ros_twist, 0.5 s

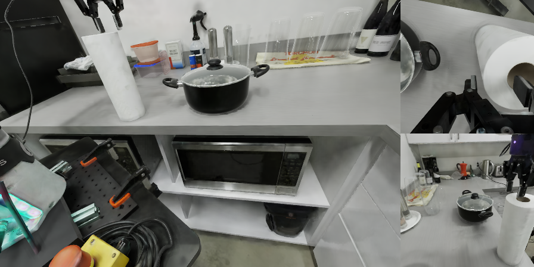R 377 160 291, 1 1 -100, -65 76 0, 52. Camera 113 -427 284, 56 59 -58, 65 -75 -13

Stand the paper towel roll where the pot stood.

twist: {linear: {x: 0.001, y: 0.000, z: 0.033}, angular: {x: 0.01, y: -0.01, z: 0.01}}
gripper: {position: 0.052}
